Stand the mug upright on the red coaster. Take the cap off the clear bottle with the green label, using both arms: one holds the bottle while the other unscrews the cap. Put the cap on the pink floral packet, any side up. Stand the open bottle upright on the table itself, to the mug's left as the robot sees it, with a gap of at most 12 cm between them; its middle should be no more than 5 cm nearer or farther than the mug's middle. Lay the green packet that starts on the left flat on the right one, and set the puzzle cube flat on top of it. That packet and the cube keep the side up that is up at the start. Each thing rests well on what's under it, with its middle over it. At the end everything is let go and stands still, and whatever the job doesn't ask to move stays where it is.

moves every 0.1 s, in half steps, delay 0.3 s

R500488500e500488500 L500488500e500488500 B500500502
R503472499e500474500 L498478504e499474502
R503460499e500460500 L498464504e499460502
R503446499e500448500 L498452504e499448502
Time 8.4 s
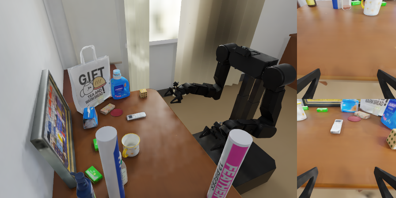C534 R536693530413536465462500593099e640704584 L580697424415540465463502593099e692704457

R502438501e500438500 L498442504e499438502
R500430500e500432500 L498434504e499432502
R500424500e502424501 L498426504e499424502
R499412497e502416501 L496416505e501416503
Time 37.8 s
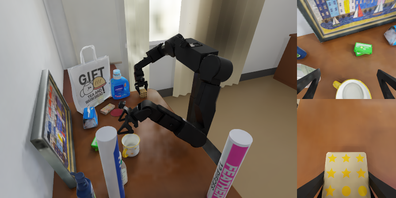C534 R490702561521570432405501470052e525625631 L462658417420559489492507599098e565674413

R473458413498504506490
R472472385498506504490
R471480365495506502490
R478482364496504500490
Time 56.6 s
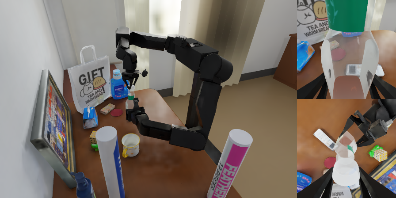C534 R474639480499598479461480410042e459576561 L474674474462529588593509537062e558664400

R468494526502500501490
R445538538504502500490
R430584549509506495490
R425600556510506496490
R421604554510508496490 L489486500506484502490
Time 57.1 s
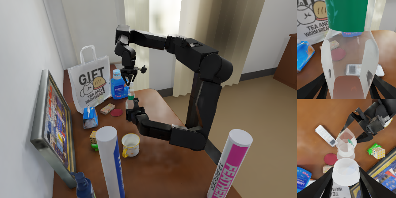C534 R471636483498598480464481409042e459575563 L474674474462529588593509537062e559664400

R424604553509506493490 L479476498507468503490
R422600552507506492490 L480466502512454507490
R422600552507508494490 L472458510515444511490
R429602547505508493490e505546504 L471470518519442512490
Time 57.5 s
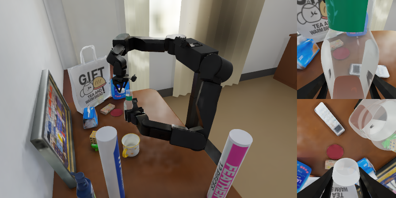C534 R455655494497599488465487407042e458591569 L470674472454529584589508546062e560666402

R435590547509502495490 L469488518518442514490
R442594552513500495490 L471526514518442509490
R434598566518500499490 L471550512519444508490
R441572554513502501490 L478552512516460502490
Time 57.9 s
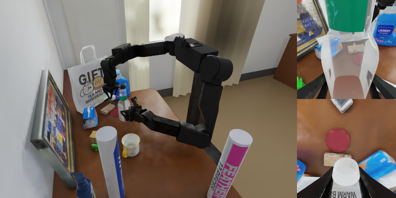C534 R437674504499600491462491408042e459606571 L462672469421520558560509580062e571676415

R461554536511502500490 L482552508512472496490
R481526514506500500490e494492474 L490528498505484498490
R497512503e495490481 L496510505
L498502504
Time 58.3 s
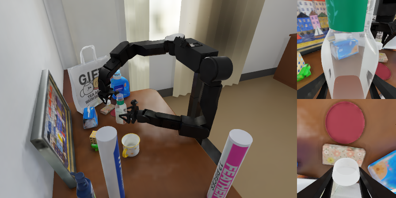C534 R425690514500600497461497408042e458603567 L457679470404510528528502596062e577685436

L498502504
R503502497 L498502504
R503502497 L498502504
R502500496
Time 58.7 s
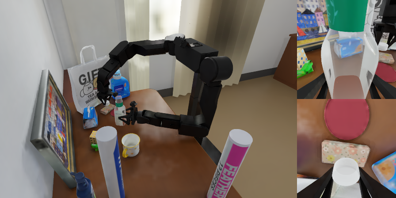C534 R424692516500600499460499408042e457603565 L456681470403510524524501597062e577685439

hold
hold
hold
hold
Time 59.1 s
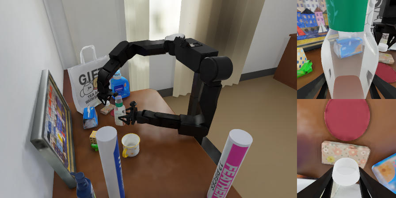C534 R424693515500600499461499408042e457603564 L455681470403510523524500597062e577686440

hold
R502514501 L502512501
R501528503 L502526501
R504536506 L503536499
R511542511 L503534499
R510534508 L502524501
R506526507 L502520501
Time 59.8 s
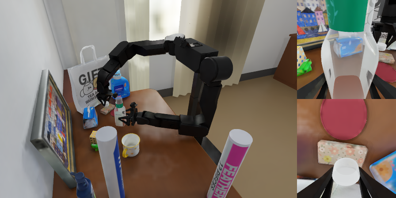C534 R423694514499600498461498408042e457603563 L456684470403509523523500597062e577686440

R505518504 L502514501
R506518507 L503510499e498496484
R507514505 L502504501e498496484
R508512506 L501504503
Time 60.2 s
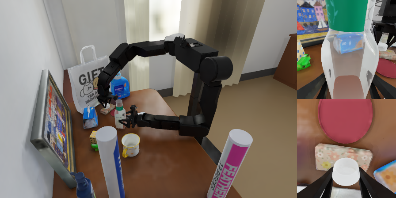C534 R423699515500600498461498408042e457606562 L456688470403509523523499597062e577686440

R507512505 L501504492
R508512506 L502502490
R508512506 L502500490
R507508503 L502500490
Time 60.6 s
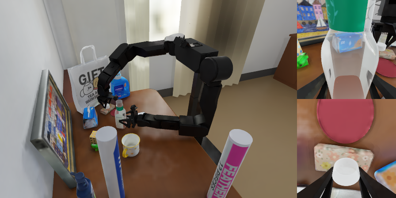C534 R423699515499600498461498408042e457606562 L456689471403510523523499597062e577686440

L499498493
L499496497
L498496499
hold
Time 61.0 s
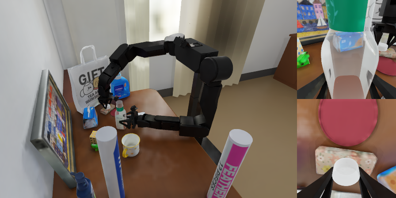C534 R424701515500600499461499408042e457607562 L456690470403510523523499597062e578685439

hold
R500498500500500500529 L501498498497500501533
R500498500500500500529 L500498500497500501533
R500498500500500500526 L500500500500500500529
R500496500500500500507 L502500501500500500509
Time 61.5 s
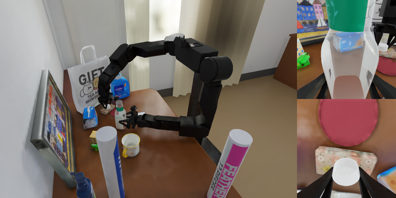C534 R424701515500600499461499408042e457607562 L456689470403510523523500597064e577685438

R500468500 L532496491
R500440500 L560494486
R511412483495502502500 L606490472
R521400474492508503500 L631486465502496496500
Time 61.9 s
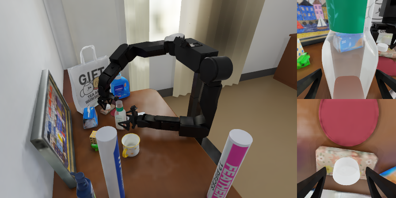C534 R425701516501600500461501408069e457607563 L456689470403510523523500597093e579685438

R552398457489512500476 L631468443501484492500
R570396444487516501476 L619450432502476490500
R579402435483514499487e506472528 L612436431503474493500
R572412450485518500500e497394507 L614440428502474490500
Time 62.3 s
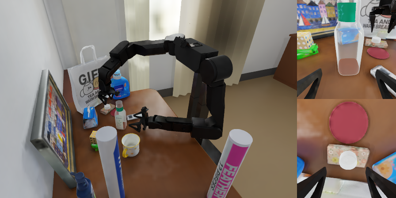C534 R429686514501600502456502410064e458602567 L476689464403514521521501598093e597684434

R557398482504516510500 L616446428503474488500
R572396471497514503500 L616446427502474490500
R588422454497512501500 L610448431502474490500
R591430440496514500500 L607450434501476487500
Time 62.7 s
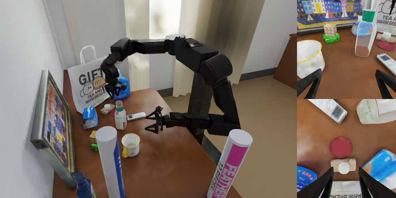C534 R445667501501600491442493419044e459596570 L498682450403524503503498600093e621677435

R594450418493512501500 L581458451499482491500
R594466402491514501500 L561464462498488495500
R590500396493514497500 L531482482501494498500
R575522390492514499500e485536399 L514488493
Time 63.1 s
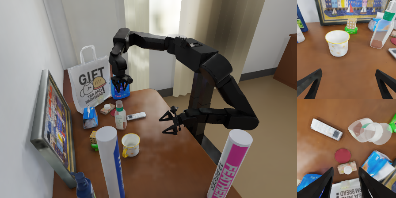C534 R459651489498599487428490431044e459581566 L519674436407534487485497599093e640666435

R566548391493514497500e488556391 L504496500
R560560391493512497500 L504496500
R548562392494516498500 L504496500
R535564389493520497500 L504496500
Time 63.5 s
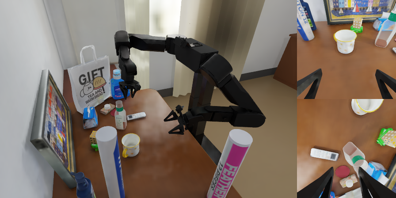C534 R473652467495598481419485444044e457583549 L525672432408535483481498598093e646660435

R535568393494518498500 L503496499
R532570396496520498500
R525566413496516498500 Le502502512
R512564434498512499500 Le501502513
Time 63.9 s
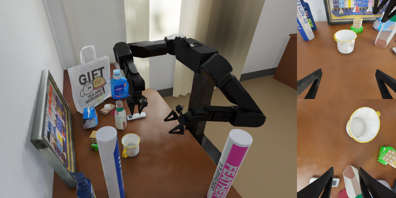C534 R483664445494597476412483455044e458595527 L525671432408535483481498598093e646660435

R494560463502508501500e520552467
R484558481502506501500e515546485
R492534493502506496500
R491506496
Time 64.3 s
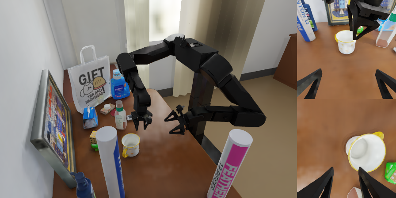C534 R489677428492596473409482462044e464606511 L525671432408535482481499598093e646660435

R493496495
R495494496
R494494498
R495494496
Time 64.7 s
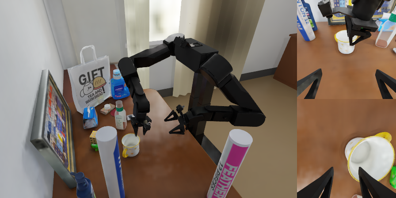C534 R488683427493596474408484464044e465611509 L525671432408535482481498598093e646660436

R494494498
R494496498
hold
hold
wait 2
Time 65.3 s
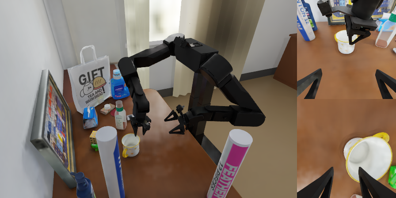C534 R488682426492596474408483464044e465611508 L525671432408535482481498598093e646660436

R500514496
R497528490
R498542488500502500500
R499552491
R503548497
R501538498
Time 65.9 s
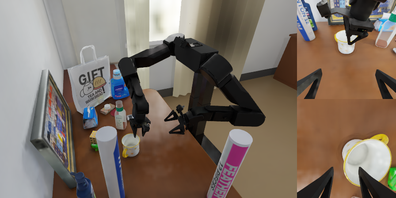C534 R487684425492596474408482465044e466612507 L525671432408535482481498598093e646660436

R499522497e506528500
R502518501e505528504
R509512499
R502504501
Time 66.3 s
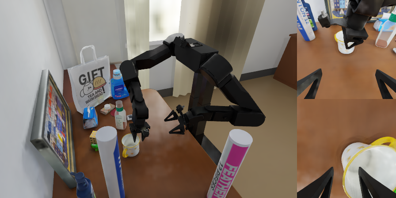C534 R486691423491596474408482465044e468615505 L525671432408535482481498598093e646660436

R500502500498502499460
R502502501500500500460
R504504502501500498471
R502504501501500498492
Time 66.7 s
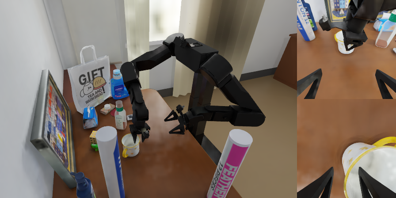C534 R486693423491596474408482465036e469618505 L525671432408535482481498598093e646660436

R501504503500500500494
R501504503500502500494
R501504503500500500494
R504474510
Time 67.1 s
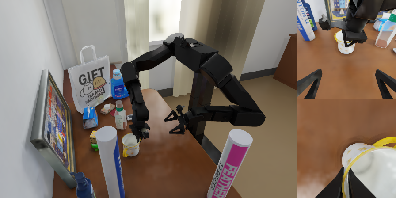C534 R486693423492596474408483465007e469618505 L525671432408535482481498598093e646660436

R508444518
R490410529
R465380527493498501494
R425374534494504504494
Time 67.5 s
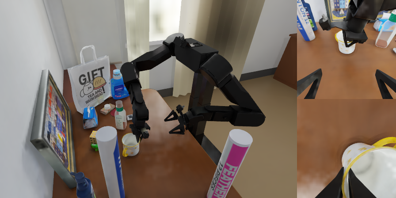C534 R487692425491597476407483466007e468617507 L525671432408535482481498598093e646660436

R413386544495504502494e462432577
R406390546495504502494e467434580
R406388546495504502494
R405384543496504505494
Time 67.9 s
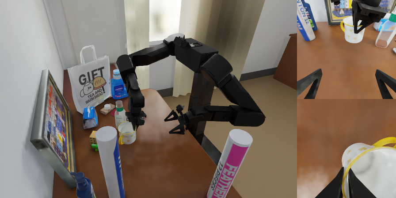C534 R479675432492597476407484466007e462608516 L525671432408535482481498598093e646660436

R403382542494506504494
R398390549494508504494
R391394559496512505494
R403418573496514505494e499432575
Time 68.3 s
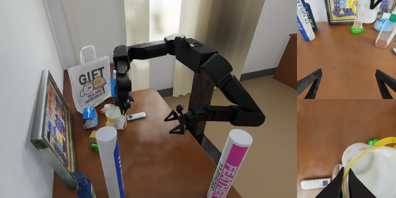C534 R463657442493597476407485467007e457596531 L525671432408535482481498598093e646660436

R420438579494514504494e501444581
R450484601500518504494
R479520608499524502494
R518556609500518500494
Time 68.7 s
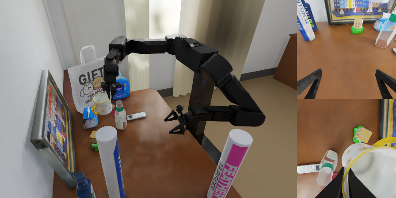C534 R446642455491596475405484472007e456587544 L525671432408535482481498598093e646660436

R541578601501514498494
R548586598503512499494
R550582594500510500494
R546580594498512499494
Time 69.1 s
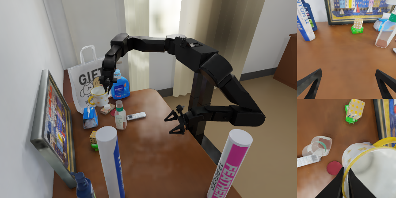C534 R440649476485596477402482491007e457588563 L525671432408535482481498598093e646660436

R545580596501514498494
R544578594501514498494
R542574587501514498494
R535552566501510498494
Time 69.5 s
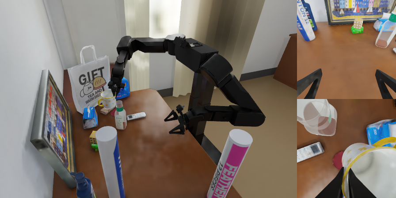C534 R446668495482596479402482503007e461598579 L525671432408535482481498598093e646660436

R526536547499506497494
R512508518e514510523
R504494506e508506512
R500484494
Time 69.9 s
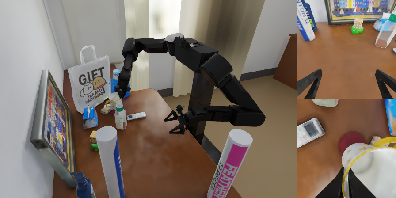C534 R453684511481597483402483513007e467605591 L525671432408535482481498598093e646660436

R497482492
R497482492
R498482495
R498484495
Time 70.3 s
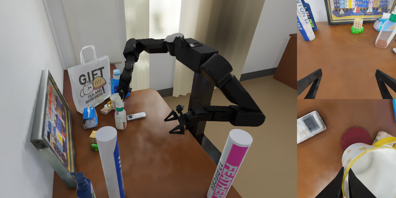C534 R454686514482597483402484514007e468607593 L525671432408535482481498598093e646660436

R494488498
R494490498
R496494500
hold
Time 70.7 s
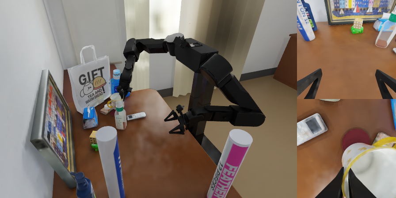C534 R454685513482597482402484513007e468606593 L525671432408535482481498598093e646660436

hold
hold
hold
R500506485
